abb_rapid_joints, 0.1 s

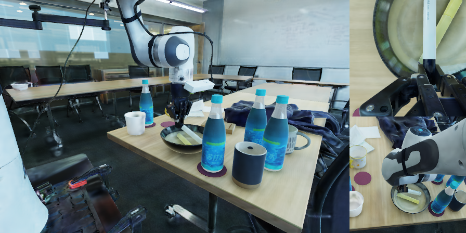R joints 3 21 10 -128 -4 149 -84, 530 138 80, 0 2 -100, -99 -17 0, 19. Camera 91 -380 325, 60 74 -30, 78 -62 0
MoveAbsJ [3.4,20.9,10.5,-128.4,-4.4,148.7,-84.1], vmax, fine, tool0;
g_MoveTo 18.5;

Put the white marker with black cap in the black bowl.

MoveAbsJ [3.3,20.7,10.6,-128.7,-4.3,148.5,-84.2], vmax, fine, tool0;
g_MoveTo 0.0;
